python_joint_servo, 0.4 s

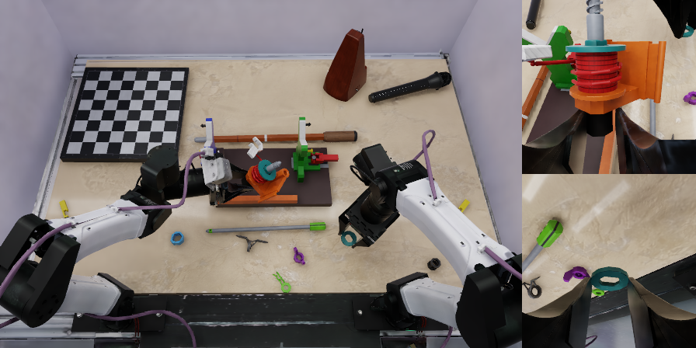R joints 20 68 45 -63 -3 67, 151 -204 81, 5 8 -100, -72 -68 -9, 35. L joints -31 78 29 38 46 18, 252 21 158, 22 -97 -13, -97 -20 -17, 25. Camera -165 -13 957, 48 1 -88, 0 -100 -1
right.servo_j([0.350, 1.182, 0.793, -1.098, -0.058, 1.162])
right.gripper.move(0.035)
left.servo_j([-0.540, 1.358, 0.502, 0.669, 0.806, 0.313])
left.gripper.move(0.025)

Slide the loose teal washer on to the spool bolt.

right.servo_j([0.373, 1.355, 1.156, -1.198, -0.302, 1.002])
right.gripper.move(0.021)
left.gripper.move(0.013)
